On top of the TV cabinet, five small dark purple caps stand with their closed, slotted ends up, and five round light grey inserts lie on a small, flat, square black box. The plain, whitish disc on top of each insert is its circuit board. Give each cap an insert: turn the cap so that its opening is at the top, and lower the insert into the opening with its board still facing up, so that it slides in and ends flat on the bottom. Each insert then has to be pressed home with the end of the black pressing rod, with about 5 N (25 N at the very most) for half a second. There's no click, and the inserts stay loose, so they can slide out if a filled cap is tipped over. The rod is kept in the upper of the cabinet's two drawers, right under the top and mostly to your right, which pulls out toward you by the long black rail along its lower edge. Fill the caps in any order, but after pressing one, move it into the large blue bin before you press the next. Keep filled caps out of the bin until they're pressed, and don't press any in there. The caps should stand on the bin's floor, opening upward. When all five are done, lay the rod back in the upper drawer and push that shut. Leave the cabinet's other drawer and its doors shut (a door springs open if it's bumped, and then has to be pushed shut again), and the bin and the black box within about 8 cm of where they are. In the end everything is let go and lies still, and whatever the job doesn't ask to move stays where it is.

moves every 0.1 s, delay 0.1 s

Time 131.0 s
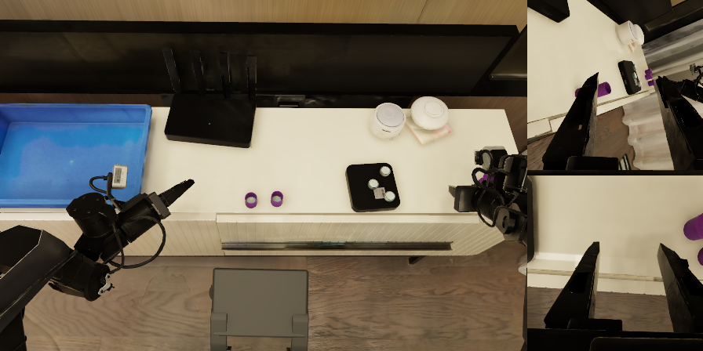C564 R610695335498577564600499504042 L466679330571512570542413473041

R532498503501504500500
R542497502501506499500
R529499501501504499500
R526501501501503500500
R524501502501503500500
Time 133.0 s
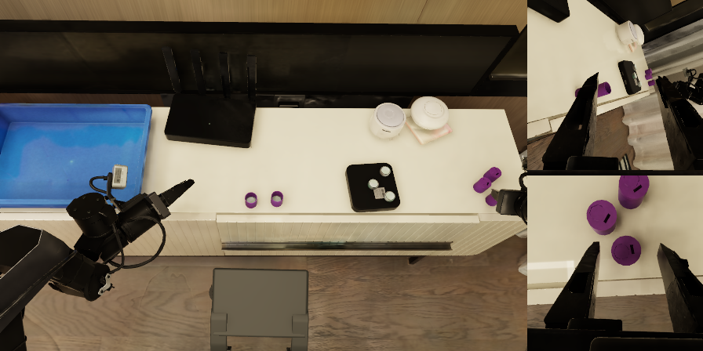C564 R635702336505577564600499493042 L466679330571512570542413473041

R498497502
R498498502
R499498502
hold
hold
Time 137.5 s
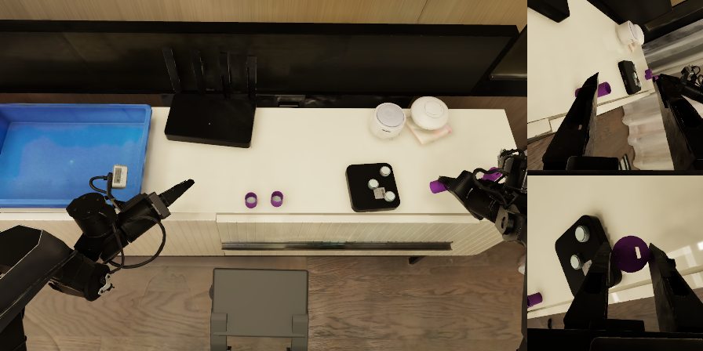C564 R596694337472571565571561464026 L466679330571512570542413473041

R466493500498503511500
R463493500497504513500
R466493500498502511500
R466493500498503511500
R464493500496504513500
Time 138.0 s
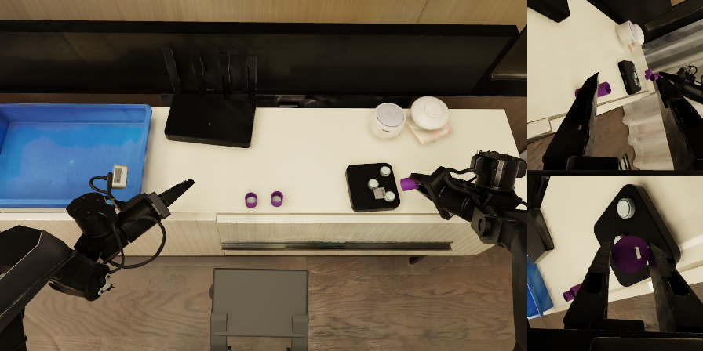C564 R580692338463567564553572456027 L466679330571512570542413473041

R467494500497502511500
R469494500497502510500 L515503505499500496500
R469494500497503511500 L529505509497500491500
R466494500496503511500 L538507510496502489500
R466494500496502511500 L539506510497502489505
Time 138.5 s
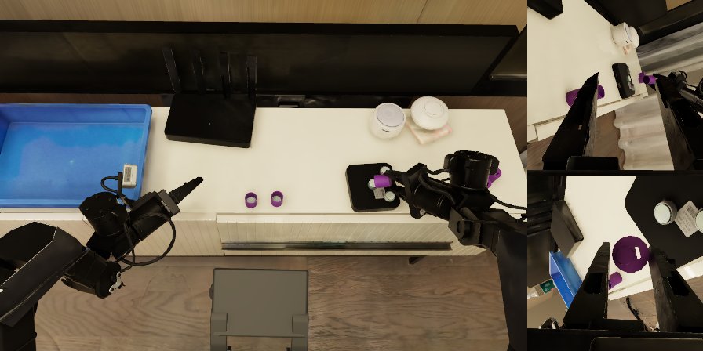C564 R565691338454563562535577447027 L472680332571509570535409476041

R465494500496502512500 L538505511498502488500
R466495500496502511500 L538505510498502488500
R466496499495502511500 L538507511497502489500
R465497499494502512500 L538505511497502489500
R466496500494502511500 L538505510497502489500
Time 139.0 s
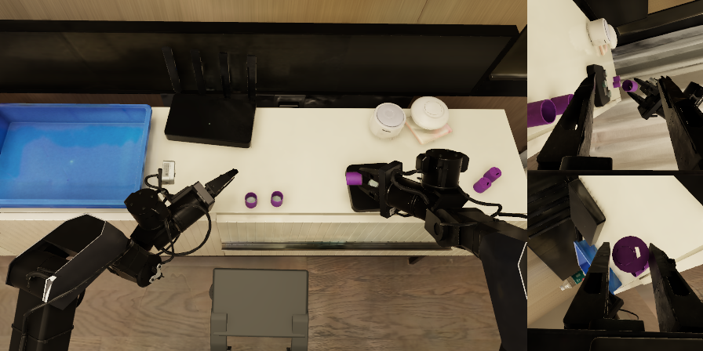C564 R549688338445558559515577438027 L490683337574498568516403481046

R465496501494502511500 L538506509497503489500
R465496501494502511500 L537506508497503491500
R468497500495501510500 L532505507498502492500
R479499500497501506500 L521501504499501495500
R483499500497501505500 L515501501
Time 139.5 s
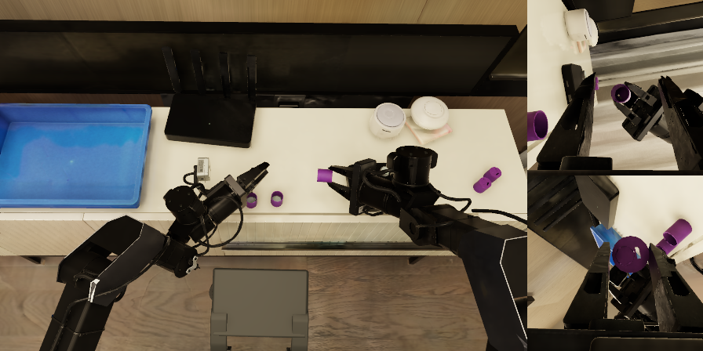C564 R535686338437554556499572430027 L505686341575490566499401485046

R484498500497501505500 L512499500
R484497501498500505500 L512498499500501499500
R487498501498500504500 L511500498
R490499501498501504500 L509501498
R491499500498501503500 L508500499
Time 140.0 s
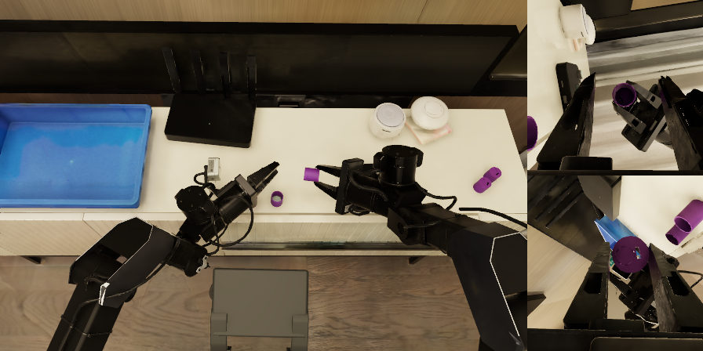C564 R528685338434551555492568427027 L510686342575489565498401485046

R491499500498500503500 L507499499
R491498500499500503500 L507499499
R492498500499500503500 L507500498
R494499500 L506500498
R497500500 L504500499
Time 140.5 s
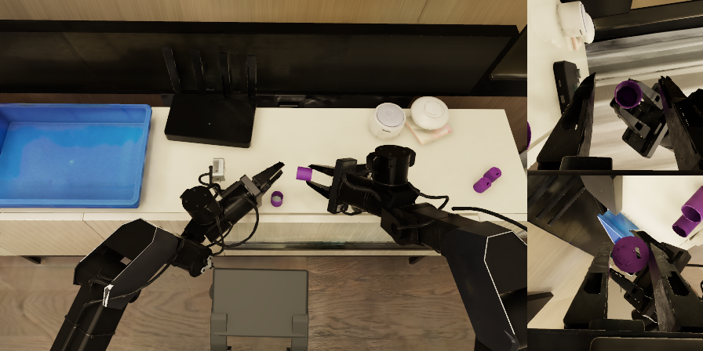C564 R524685338432549554489566425027 L512686341575489565498401486046

L502500500
hold
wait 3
L508499497
L513499495
L515499493
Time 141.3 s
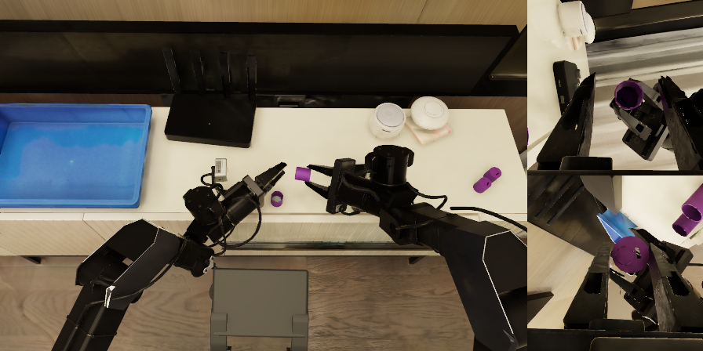C564 R524685338431549554488565425027 L514686341575489565498401486046

L512499495
L509499498
L508499499
L507500499
L508501498
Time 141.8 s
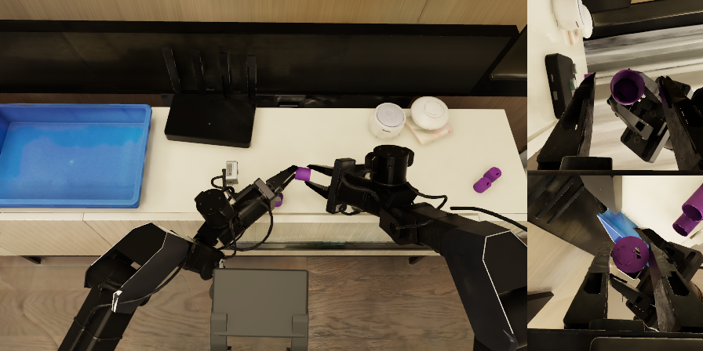C564 R524685338431549554488565425027 L519685339575489565498401486046

L508500498
L507500498
L504500499500500499494
L501500500500500499494
L500500500500500499488
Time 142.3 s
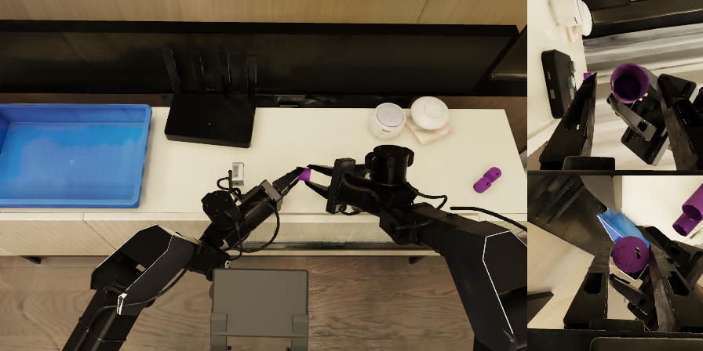C564 R524685338431549554488565425027 L522686339575489565498401486042

L500499500500500500488
L500498500500500500488
L499498501500500499488
L499500501500500500488
L499500500500500500488
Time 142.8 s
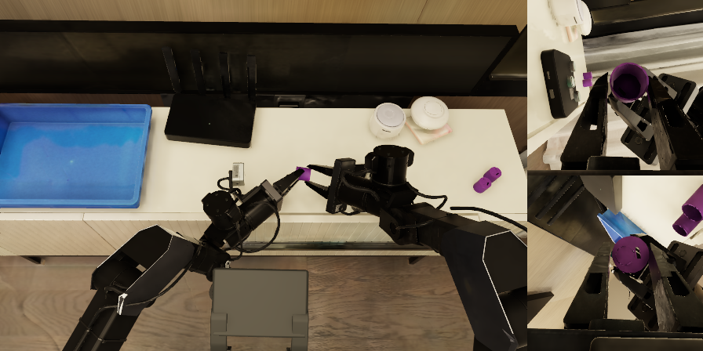C564 R524685338431549554488565425027 L522685339575489565497401486026

L500500500500500500494
L500500500500500500494
L500500500500500500494
L500500500500500500504
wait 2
R500500500500500500518
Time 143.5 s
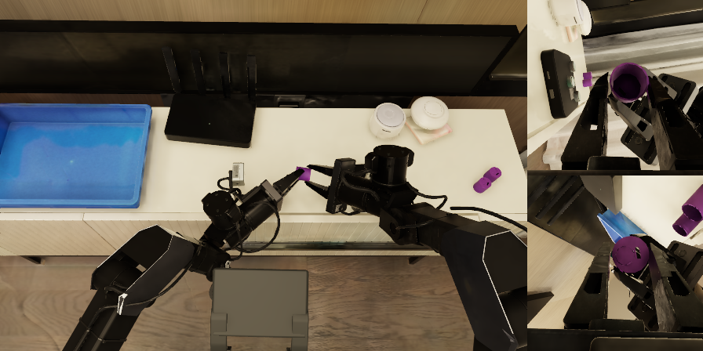C564 R524685338431549554488565425027 L522685339575489565497401486026

R500500500500500500518
R501500500500501500512
hold
hold
hold
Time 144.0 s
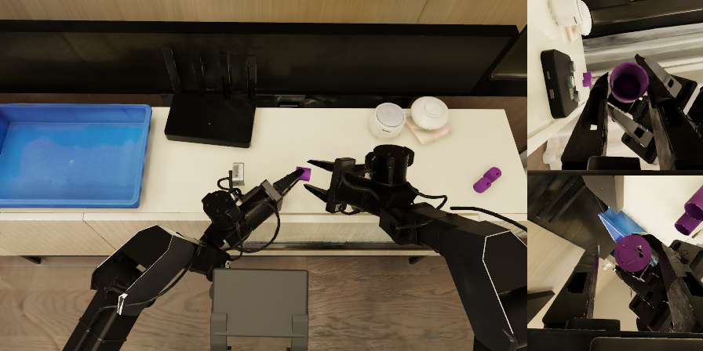C564 R524685339431549554488566426043 L522685339575489565497401486026

hold
R510501498500500499500 L493501501
R520500497501499498500 L486501503500500501500
R525500498505498493494 L484502505503498508500
R524499500510497489494 L485502506505496513500
R520500500511495487495 L490502504505496516500
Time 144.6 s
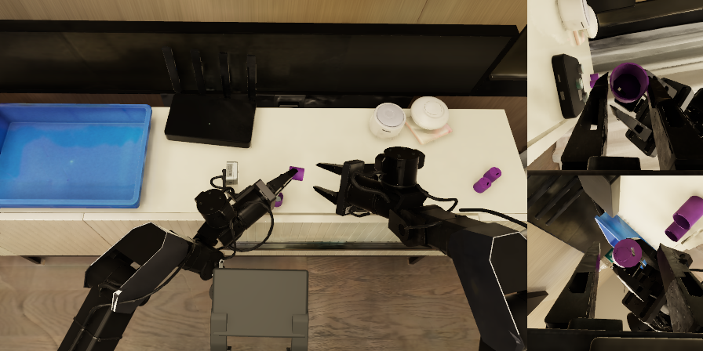C564 R529686337433550554494569428040 L518686340575492566504402483026

R519501500512495486500 L492504503505497518500
R519501500512495485500 L493505503505498518500
R518501499511494485500 L493504504505498518500
R518500500511494485500 L493505504505499518500
R519500500511494485500 L493505503505499518500
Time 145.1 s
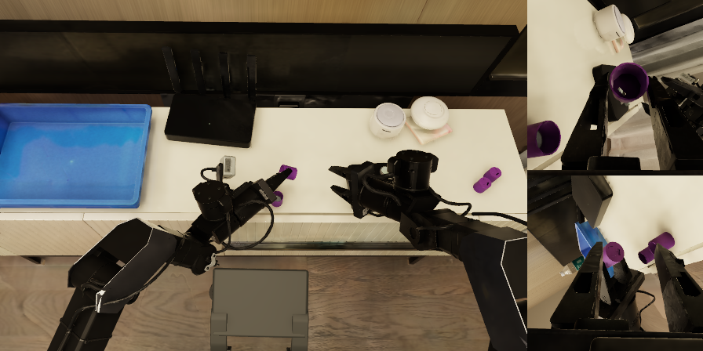C564 R537687337440555558520581445037 L515689341572508569535410474026

R519501499510494484500 L492504504505499518500
R519501499510494484500 L493503504505500519500
R518501499509494485500 L493503504504501519500
R518501499509494485500 L493502504504502518500
R518501499509493484500 L493502504504502518500
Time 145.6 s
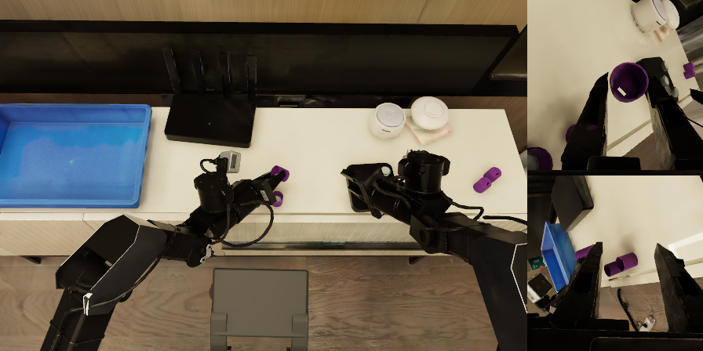C564 R545689337449559562549580464037 L511693343566527570563430468026

R518502499509493484500 L493503504504502518500
R518501499508493484500 L494503503504503518500
R518502499508493484500 L494502503504504518500
R519501499508492484500 L495502503503505518500
R519501499507492483500 L495502504503505518500
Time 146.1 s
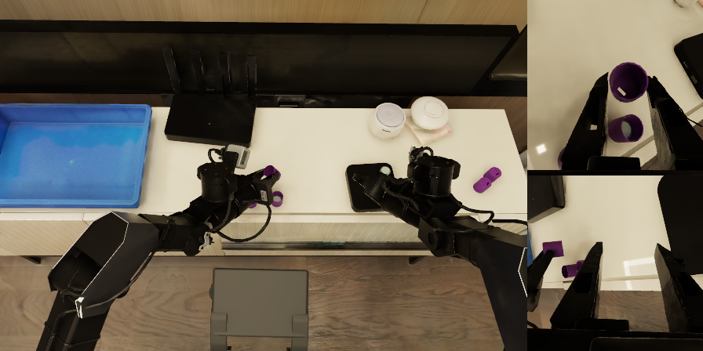C564 R553691336457563565574566484037 L507696345558543569580457459026

R519501500507493483500 L494502504503505517500
R518501499507492484500 L495503503502505517500
R518502499506492483500 L495506503502506518500
R519501499506492483500 L496509502502507517500
R517500499506492484500 L498522501501506515500
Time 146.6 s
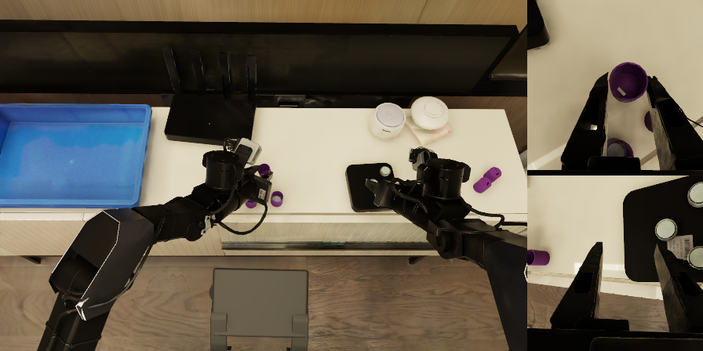C564 R562693336467566567591541504037 L503698347549556567585486450026

R517501499505493484500 L500531500500505514500
R512500499503496490500 L501526499499504509500
R512500499503495490500 L500517499499502503500
R515501499504492485500 L498508502
R517503500504492484500 L498503503
